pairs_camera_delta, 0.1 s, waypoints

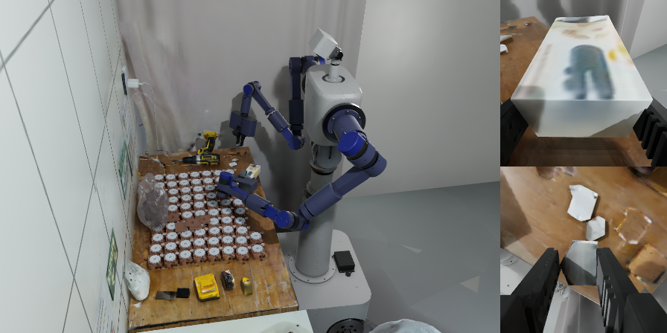R -53 -121 2258, -16 89 43, -69 -41 59, 20. L -12 56 2128, 37 -20 91, 92 23 -32, 52. Camera 1291, 0 -83 -56

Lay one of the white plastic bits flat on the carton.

R: position x=+3 y=+13 z=-11 rotation rx=+0.2 ry=+0.7 rz=+0.2 grip=-20 | L: position x=+0 y=+0 z=+0 rotation rx=+0.2 ry=-0.2 rz=-0.1 grip=-40
